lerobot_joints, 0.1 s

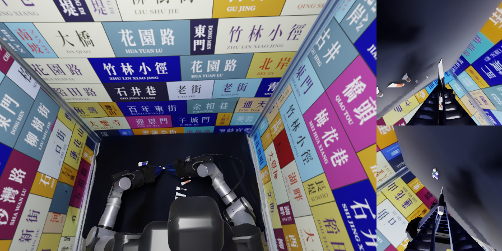R joints -37 -13 27 -76 -73 51 -26, 420 122 115, 26 82 -51, -65 -25 -72, 21. L joints -11 40 -10 -89 93 49 22, 427 159 95, 49 -68 -54, 81 12 58, 7. Camera 45 -12 1314, 49 -1 -87, -3 -100 -1
{"right_j1.pos": -36.5, "right_j2.pos": -13.2, "right_j3.pos": 27.4, "right_j4.pos": -76.1, "right_j5.pos": -72.7, "right_j6.pos": 50.7, "right_j7.pos": -25.6, "right_grip.pos": 20, "left_j1.pos": -10.8, "left_j2.pos": 39.6, "left_j3.pos": -10.2, "left_j4.pos": -88.8, "left_j5.pos": 92.8, "left_j6.pos": 48.7, "left_j7.pos": 21.6, "left_grip.pos": 7}

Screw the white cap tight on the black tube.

{"right_j1.pos": -37.4, "right_j2.pos": -12.2, "right_j3.pos": 27.6, "right_j4.pos": -74.2, "right_j5.pos": -72.8, "right_j6.pos": 50.2, "right_j7.pos": -26.4, "right_grip.pos": 19, "left_j1.pos": -10.8, "left_j2.pos": 39.6, "left_j3.pos": -10.2, "left_j4.pos": -88.8, "left_j5.pos": 92.8, "left_j6.pos": 48.7, "left_j7.pos": 21.6, "left_grip.pos": 3}
